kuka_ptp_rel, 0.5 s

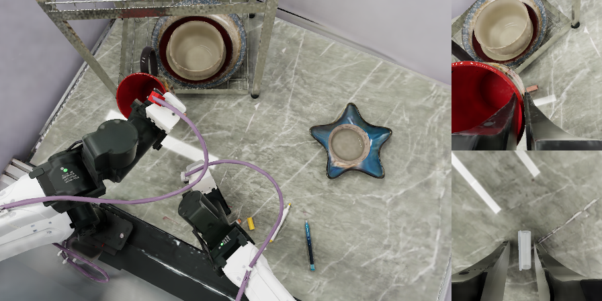R joints 68 107 53 1 10 13, 168 71 18, 39 50 -77, 79 -61 0, 31. L joints -31 54 35 -7 -25 10, 297 212 205, 92 -8 -38, -21 -92 -32, 8. Camera 153 -3 777, 20 11 -97, 43 -90 -1

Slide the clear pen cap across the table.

R: PTP_REL {A1 -2.43, A2 -8.02, A3 -3.52, A4 -6.80, A5 -0.30, A6 0.68}
R: GRIP(31.9)
L: PTP_REL {A1 -5.60, A2 10.22, A3 7.23, A4 -3.18, A5 7.06, A6 -1.17}
L: GRIP(0.0)
